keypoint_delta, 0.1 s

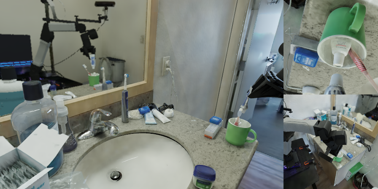R 398 188 583, -35 89 29, -41 14 -90, 32. Camera 396, 1 34 94, 100 -4 0

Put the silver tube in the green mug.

R506525503504508482508503491
